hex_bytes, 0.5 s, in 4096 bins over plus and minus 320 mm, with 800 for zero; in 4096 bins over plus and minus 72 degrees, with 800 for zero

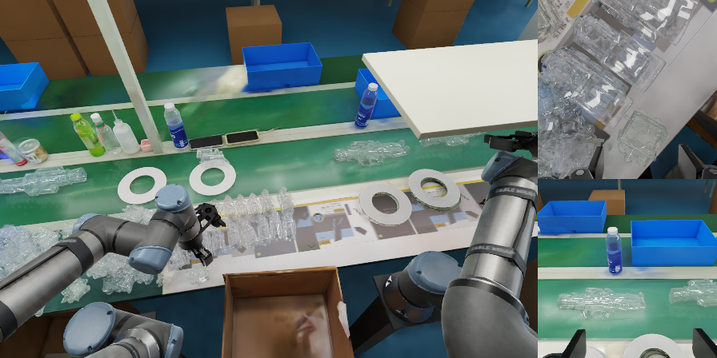R 623 531 585, -13 54 83, 99 -1 15, 88. L -219 849 387, 0 100 0, 75 -1 -66, 66. Camera 960, 0 77 63, 100 0 0

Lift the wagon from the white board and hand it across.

8008008008008008000008028028008008017FE3F1
